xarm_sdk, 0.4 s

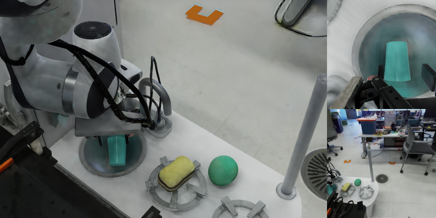R 550 186 24, 3 -1 -100, -71 71 -3, 58. Camera 135 -335 878, 50 44 -75, 66 -75 0
arm.set_servo_cartesian([550.5, 186.0, 23.7, -178.5, 1.0, -135.0])
arm.set_gripper_position(562)

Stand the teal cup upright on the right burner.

arm.set_servo_cartesian([553.9, 188.3, 26.4, -177.8, 1.9, -137.0])
